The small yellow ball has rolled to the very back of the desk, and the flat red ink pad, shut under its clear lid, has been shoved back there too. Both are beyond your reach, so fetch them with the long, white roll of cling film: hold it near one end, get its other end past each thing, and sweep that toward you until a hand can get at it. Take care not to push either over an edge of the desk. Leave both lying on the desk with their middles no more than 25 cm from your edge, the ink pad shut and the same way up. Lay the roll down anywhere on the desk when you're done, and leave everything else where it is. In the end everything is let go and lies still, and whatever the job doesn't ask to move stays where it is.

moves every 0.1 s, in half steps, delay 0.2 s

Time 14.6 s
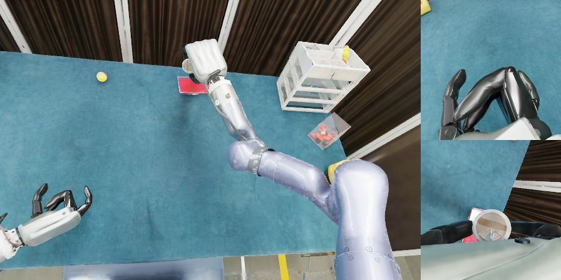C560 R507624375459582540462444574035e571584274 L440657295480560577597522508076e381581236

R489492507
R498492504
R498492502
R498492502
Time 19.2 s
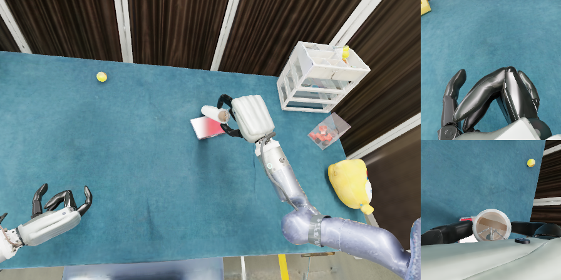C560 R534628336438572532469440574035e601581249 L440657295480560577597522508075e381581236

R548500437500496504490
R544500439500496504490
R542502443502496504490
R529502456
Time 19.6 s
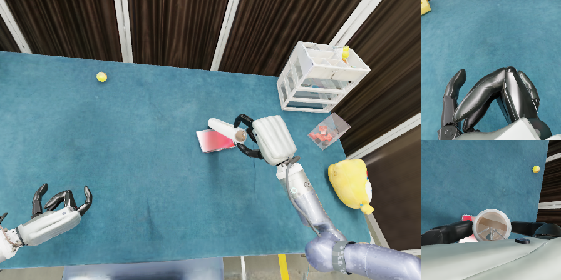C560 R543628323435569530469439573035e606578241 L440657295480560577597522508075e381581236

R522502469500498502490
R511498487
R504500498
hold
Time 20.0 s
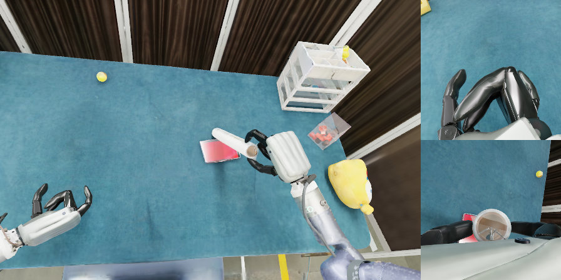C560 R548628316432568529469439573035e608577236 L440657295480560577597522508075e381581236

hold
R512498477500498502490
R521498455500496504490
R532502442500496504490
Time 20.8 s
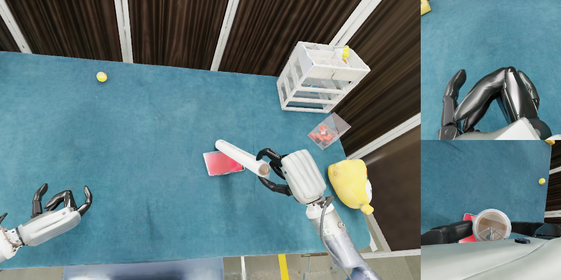C560 R555628302428564526469437571035e610576229 L440657295480560577597522508075e381581236

R534502436500496504490
R532504438500496504490
R530504438500496504490
R516478467
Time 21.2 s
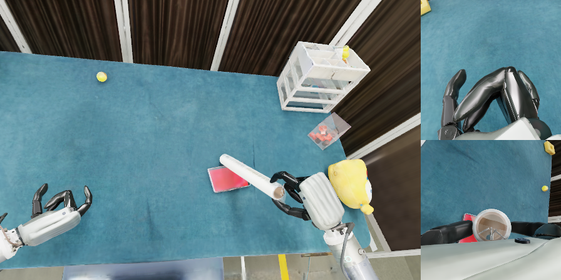C560 R562629289425562523469436571035e611575223 L440657295480560577597522508075e381581236

R504454496
R499454512
R499466514
R497482510
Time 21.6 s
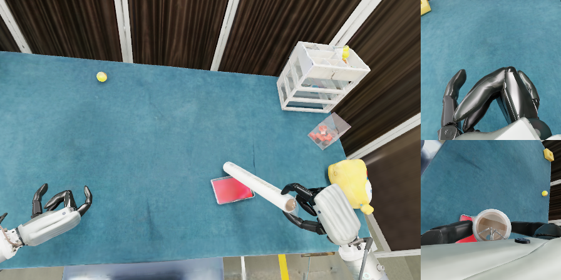C560 R564623285424561522470436571035e612571220 L440657295480560577597522508075e381581236

R500492506
hold
R500498502
hold
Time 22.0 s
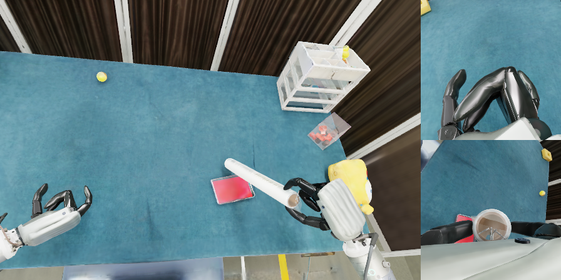C560 R564620286424561522469436571035e612568221 L440657295480560577597522508075e381581236

R500498504
R500498502
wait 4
R474502506511492493490
R447504510523484486490
R421520513529478480490
R415536514534476474490
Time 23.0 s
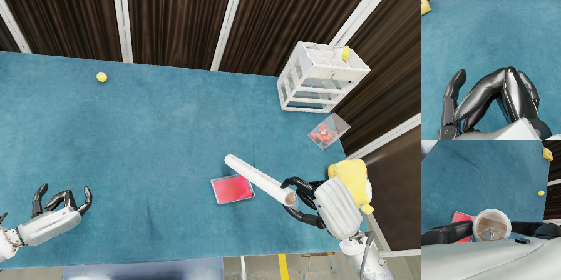C560 R559621287426563524462432563035e611571223 L440657295480560577597522508075e381581236

R409544514534476470490
R411546516534478468490
R413552514532480466490
R415554514533482464490
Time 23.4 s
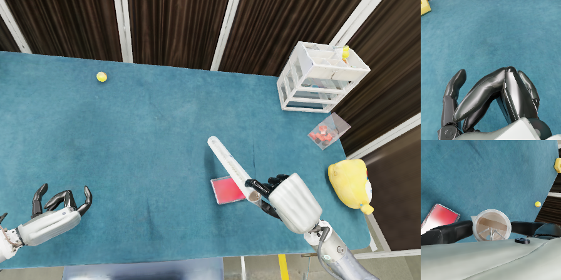C560 R541629290438572531438431537035e608581231 L440657295480560577597522508075e381581236

R415556512531486462490
R415558514529488462490
R423552511522490465490
R431548509520492467490
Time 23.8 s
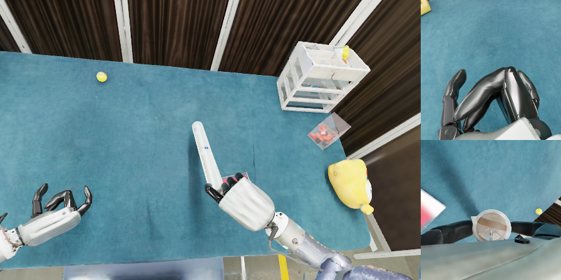C560 R524642294456578544417445515035e604587238 L440657295480560577597522508075e381581236

R439546508520494467490
R439546508518496469490
R433552509519498463490
R425560513521500457490
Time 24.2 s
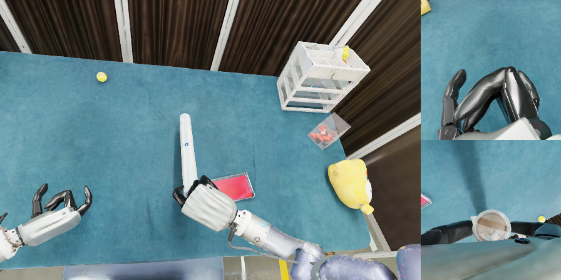C560 R511651296474579556406466504035e599593242 L440657295480560577597522508075e381581236

R433556509517500463490
R443548506512502471490
R447554508514504469490
R443562508512506465490
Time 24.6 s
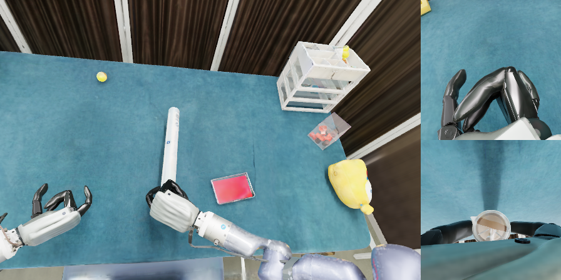C560 R498663300496573568400494501035e592603241 L440657295480560577597522508075e381581236

R447574508510506467490
R453584507508506472490
R470566502505504480490
R480542501503504488490
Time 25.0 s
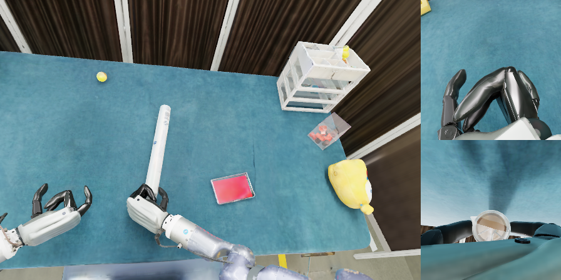C560 R489675302514565575401515505035e581616233 L440657295480560577597522508075e381581236

R492518503502502494490
R496506498
hold
hold
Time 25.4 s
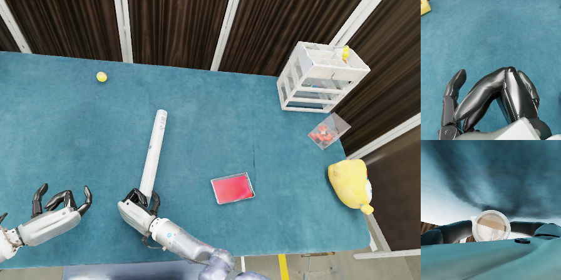C560 R485683302520562576403523507035e572622229 L440657295480560577597522508075e381581236

R500500500502500500529
R500500500502500500529
R498502498500500500521
R500504496498500500506
hold
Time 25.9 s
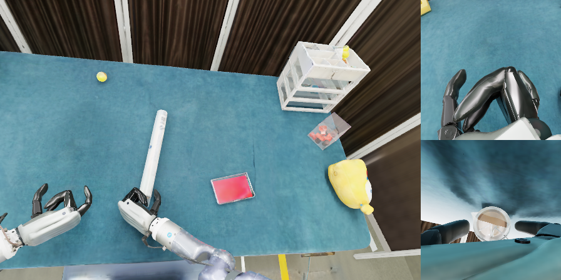C560 R485683302520561576403522508052e572622229 L440657295480560577597522508075e381581236

hold
hold
R500472496500500500509
R501440490500500500509
R525422492500502500511
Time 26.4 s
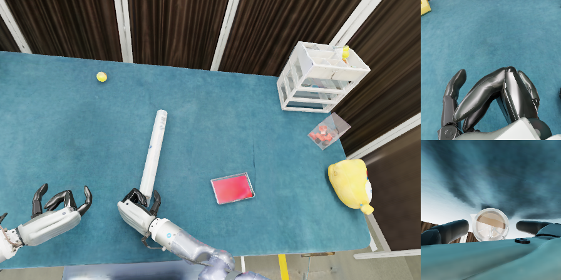C560 R485681301520562576403523507056e573622226 L440657295480560577597522508075e381581236

R549422491498502500508
R590444498500500498505 L528506504500502500500
R618466504 L558510508500506500500
R628476505 L599514515498510498500
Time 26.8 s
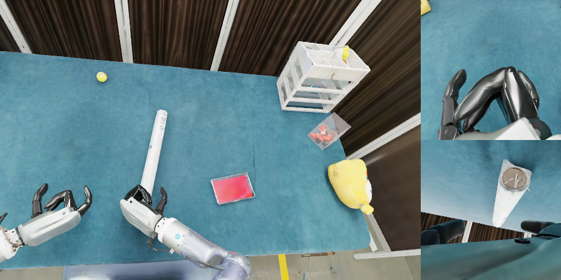C560 R494665300519562576403521507063e582616221 L441658295480560578597523508075e382583238

R620468504 L619518520498512498500
R622468504 L631522521498514498500
R622466506 L633526521500514498500
R622466506 L617530518500512498500
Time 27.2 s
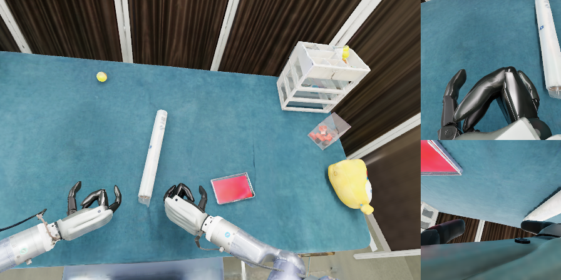C560 R520660300520563575403522508063e602594228 L464662299486560579597523499075e389590243

R622466506 L599534515500510500500
R616468504 L567528511500508500500
R612468504 L548518507
R586474504 L524508504
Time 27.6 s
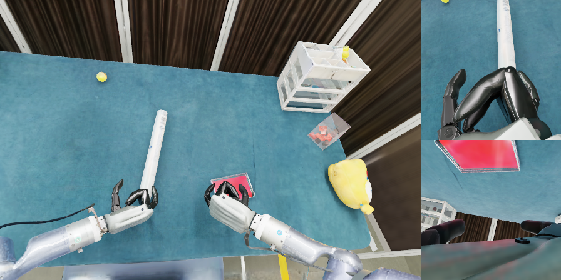C560 R546654301520563575403522508063e609573234 L483668302492560579597522492075e399599249

R564480504 L510502501
R536488500
R522492501
R514494501
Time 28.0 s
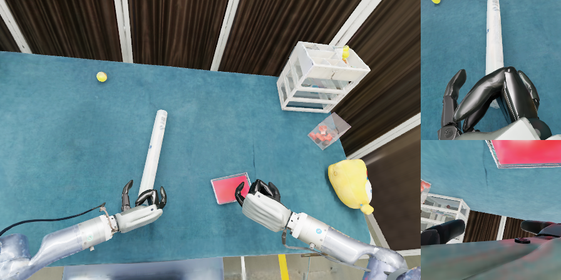C560 R561650302520562576403523508063e610565234 L486670302493560580597522492075e403601250

R516496501
R516496501
R518494501
R510496501
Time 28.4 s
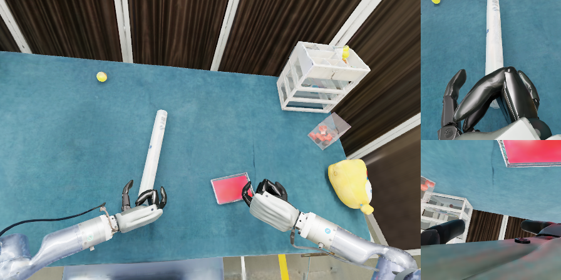C560 R564649301520562576403522507063e610564234 L486670302493560580597522492075e403601250

hold
hold
hold
L498524500
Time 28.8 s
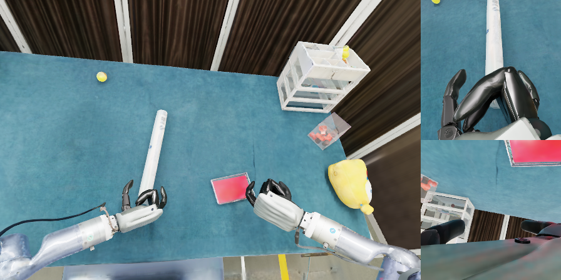C560 R566649302520562576403523507063e610564234 L486670302493560580597522492075e404602250

L496546500
L498556494
L500552496
L502540496
L504528496
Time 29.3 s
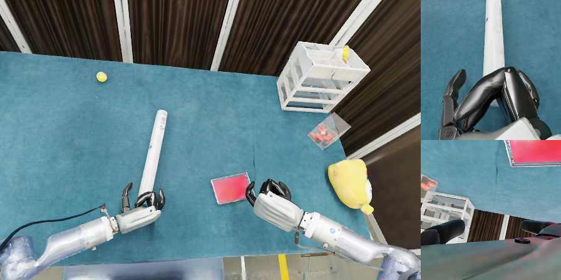C560 R566649302520562576403523507063e610564234 L485680303492561579597522493075e409606249

L504514494500502500460
L502506494500502502460
L500504496500500502460
L500506496498500502469
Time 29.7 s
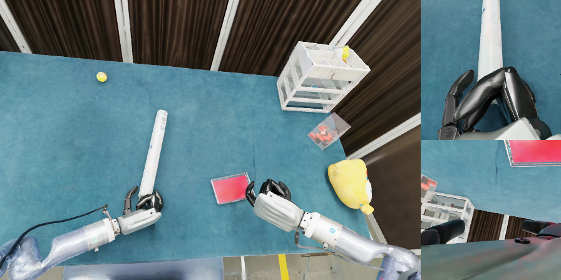C560 R565649302520562576403523507063e610564234 L485683303493560580597521492035e413609248

L498506496498500500469
L498504496498500500469
L498504496
L498504496
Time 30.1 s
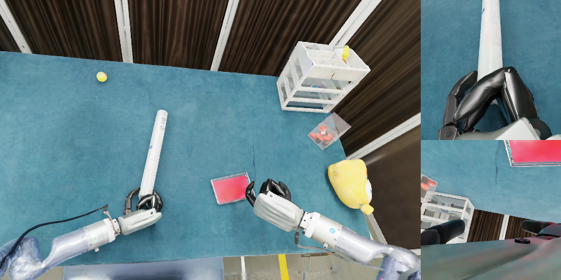C560 R565649302520562576403523507063e610564234 L486683303493560580597521492035e413609248

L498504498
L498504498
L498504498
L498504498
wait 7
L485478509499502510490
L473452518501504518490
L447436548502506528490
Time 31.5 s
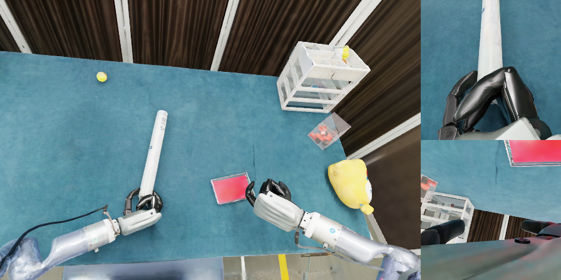C560 R565649302520562576403523507063e610564234 L485683302492561579596525491035e410605250

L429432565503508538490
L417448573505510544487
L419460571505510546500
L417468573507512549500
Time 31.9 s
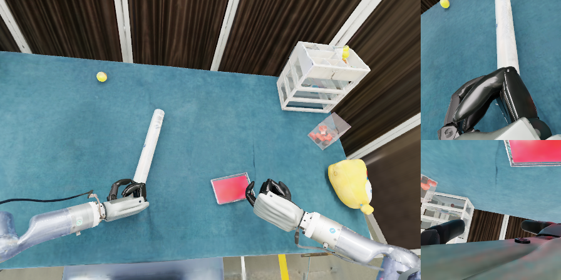C560 R565649302520562576403523507063e610564234 L471672311481557580586549485000e399588257

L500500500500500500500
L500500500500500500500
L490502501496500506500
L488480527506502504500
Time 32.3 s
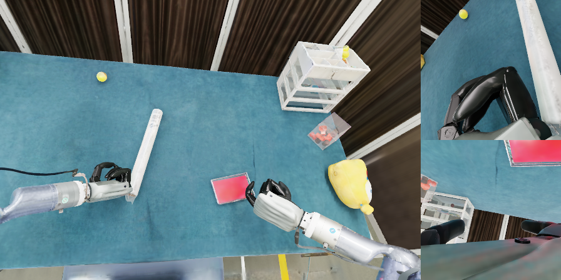C560 R565649302520562576403523507063e610564234 L463674314474556579576562481000e398577262

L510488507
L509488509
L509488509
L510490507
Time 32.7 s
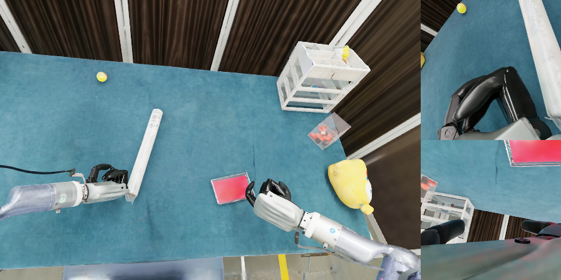C560 R565649302520562576403523507063e610564234 L460672317473554579574564482000e398576263

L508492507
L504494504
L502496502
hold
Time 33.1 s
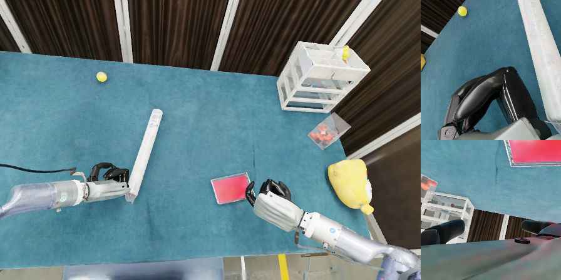C560 R565649302520562576403523507063e610564234 L461671318474553580575564482000e399576263

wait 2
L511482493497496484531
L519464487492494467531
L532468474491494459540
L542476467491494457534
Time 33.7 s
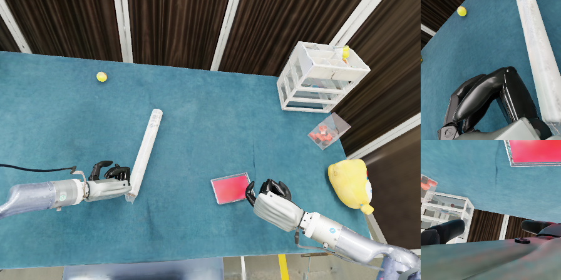C560 R565649302520562576403523507063e610564234 L464667316478559578583553483024e398577262

L553504457491494461528
L555524458492494469516
L544526465494496478511
L530516476495498486507
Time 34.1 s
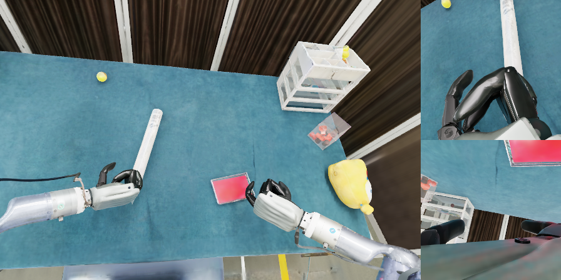C560 R565649302520562576403523507063e610564234 L474666309492567574595528484060e399583260

L511510489496498494505
L502504494
L498504500
L498504500
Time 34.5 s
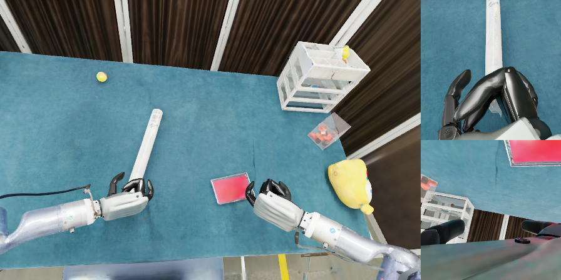C560 R565649302520562576403523507063e610564234 L478668307496569572596521484063e401590258

L498502500
L498502498
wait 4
L496526498
L494550498
L494562494498500502500
L496560494
L498546494
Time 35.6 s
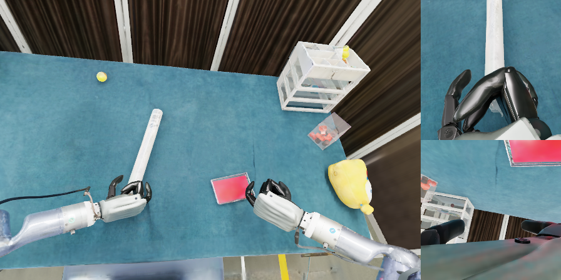C560 R565649302520562576403523507063e610564234 L476677306495570571597522485063e404595257

L502534496
L504516498500502500460
L502504498500502502460
L500502498500500502461
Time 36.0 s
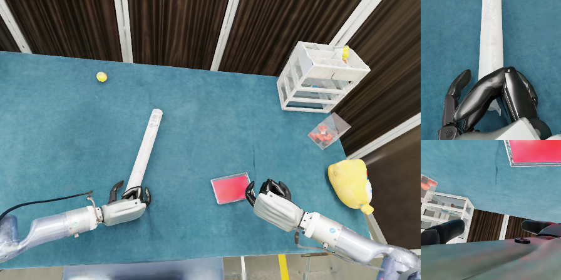C560 R565649302520562576403523507063e610564234 L476684306496570571597521485044e408601255

L500502500500500502470
L500502500500500500470
L500502500500500500470
hold
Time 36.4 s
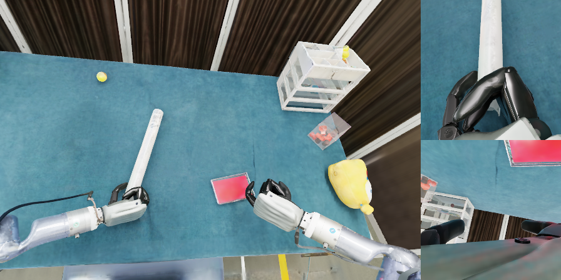C560 R565649302520562576403523507063e610564234 L476684306495570571596522485035e408601255

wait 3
L498490500
L496478502
L496472506
L497470510
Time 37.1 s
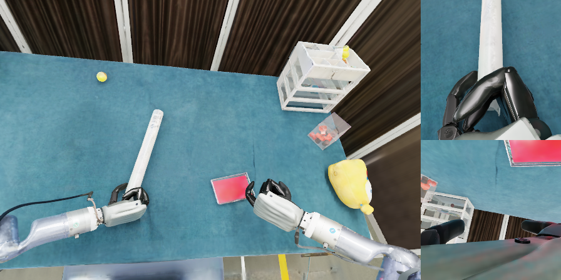C560 R565649302520562576403523507063e610564234 L476683305495571570596523484035e407600255

L501478508
L504486506
L504490506
L504490506
